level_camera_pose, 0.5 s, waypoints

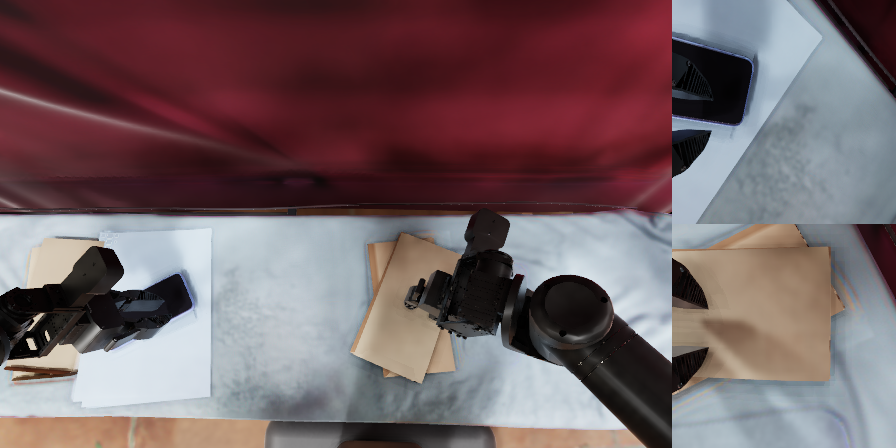R 115 768 119, -19 98 8, 90 20 -39, 31. L -329 740 107, 40 90 18, 59 -10 -80, 26. Camera 797, -4 94 33, 100 4 0
R529692280481598508590520461031 L418685277540590518559490420026

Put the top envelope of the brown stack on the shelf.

R531692279480598508590521461030 L437684279538592512565483426025
